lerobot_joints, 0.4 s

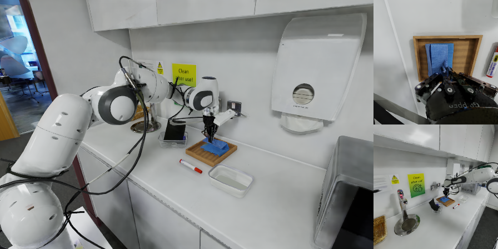R joints 4 38 -8 -74 7 118 -95, 759 -20 71, 11 0 -99, -99 0 -11, 9. Camera 28 -549 569, 66 64 -41, 69 -72 -2
{"j1.pos": 3.8, "j2.pos": 38.3, "j3.pos": -7.9, "j4.pos": -73.7, "j5.pos": 7.2, "j6.pos": 117.8, "j7.pos": -95.4, "grip.pos": 10}

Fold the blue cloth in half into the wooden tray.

{"j1.pos": 4.6, "j2.pos": 34.6, "j3.pos": -7.9, "j4.pos": -82.3, "j5.pos": 6.7, "j6.pos": 123.5, "j7.pos": -95.4, "grip.pos": 0}
